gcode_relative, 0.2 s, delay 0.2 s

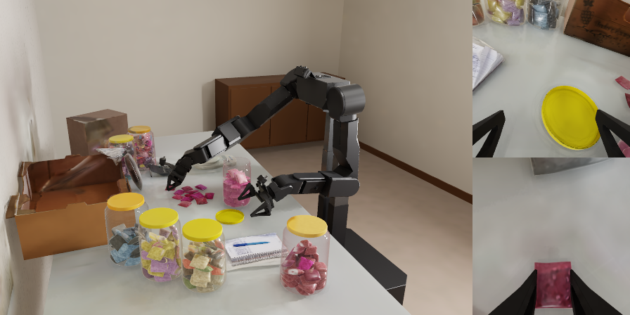R 662 -158 14, 51 -21 -83, -39 -92 -1, 34. L 440 246 68, 93 4 -38, 15 -95 27, 99. Camera 981 1630 809, -32 -88 -34, -94 34 0

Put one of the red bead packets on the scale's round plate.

T1 G91 G1 X-2.5 Y1.2 Z28.0 A0.4 B0.4 C0.2 S24.8
